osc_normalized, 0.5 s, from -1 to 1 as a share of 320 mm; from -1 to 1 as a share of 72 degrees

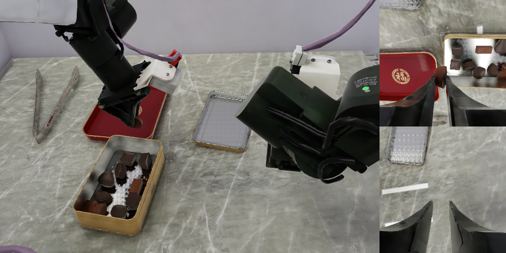R 214 -139 138, 81 -12 -58, -15 -99 1, 27. L 332 131 110, 0 -44 -90, -98 18 -8, 19. Camera -138 12 516, 73 2 -68, 0 -100 -2

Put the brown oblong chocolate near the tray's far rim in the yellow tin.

[0.000, 0.000, 0.000, 0.000, 0.000, 0.000, 0.42, -0.144, -0.031, -0.202, 0.054, 0.057, -0.022, 0.72]
